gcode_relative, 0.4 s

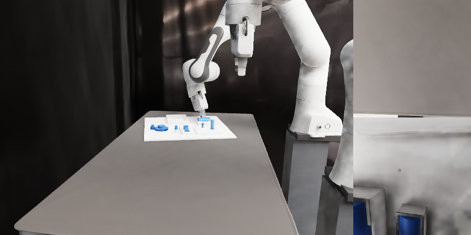R 460 -381 31, -27 18 -95, 23 -94 -25, 18. L 331 255 315, 1 -2 -100, 3 -100 2, 78. Camera 381 1052 374, 14 -96 -23, -99 -15 0

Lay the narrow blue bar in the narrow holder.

T1 G91 G1 X11.1 Y0.6 Z36.5 A-2.4 B0.0 C0.0 S19.4
